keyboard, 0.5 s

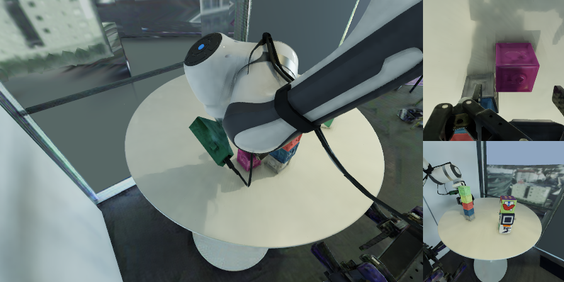R 105 443 396, 35 92 20, -50 0 87, 88. Camera 518, -1 72 69, 100 2 0

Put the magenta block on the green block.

> f15 s1
